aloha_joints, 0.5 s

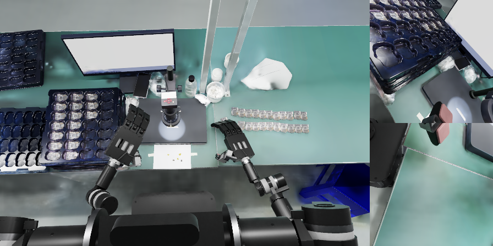R joints 100 -69 -116 -66 14 -13 24, 424 -268 35, 27 93 -25, 73 -36 -58, 117, tips -37 85 166, 68 209 226, 65 237 201, 67 256 168. L joints 94 104 107 107 149 21 73, 425 165 262, 23 -68 -70, -96 -29 -4, 118, tips -31 -92 165, 54 -217 211, 51 -244 186, 49 -262 153. Camera 60 -48 1466, 34 -2 -94, -4 -100 1
[1.647, 1.807, 1.859, 1.862, 2.598, 0.371, 1.276, 0.96, -0.031, -0.092, 0.165, 0.054, -0.217, 0.211, 0.051, -0.244, 0.186, 0.049, -0.262, 0.153, 1.740, -1.201, -2.030, -1.150, 0.252, -0.232, 0.427, 1.00, -0.037, 0.085, 0.166, 0.068, 0.209, 0.226, 0.065, 0.237, 0.201, 0.067, 0.256, 0.168]

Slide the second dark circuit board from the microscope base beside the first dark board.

[1.647, 1.807, 1.859, 1.862, 2.598, 0.371, 1.276, 0.96, -0.031, -0.092, 0.165, 0.054, -0.217, 0.211, 0.051, -0.244, 0.186, 0.049, -0.262, 0.153, 1.758, -1.191, -2.058, -1.119, 0.248, -0.253, 0.443, 1.00, -0.037, 0.085, 0.167, 0.068, 0.209, 0.226, 0.065, 0.237, 0.201, 0.069, 0.256, 0.168]
